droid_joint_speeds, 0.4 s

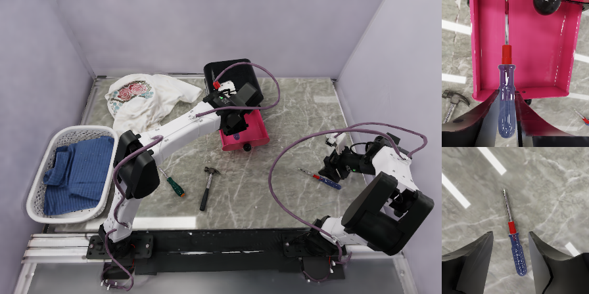R joints -38 80 49 -55 -45 -86, 240 -370 100, 48 53 -70, 76 -65 3, 47. L joints -51 122 117 -58 -26 -62, 354 -54 170, 60 -4 -80, 23 -95 22, 19. Camera -123 9 860, 50 -2 -86, -2 -100 2

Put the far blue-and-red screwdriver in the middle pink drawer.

[-0.15, 0.29, 0.17, -0.18, 0.13, -0.44, 0.43, 0.01, 0.01, 0.00, 0.01, 0.01, 0.01, 1.00]
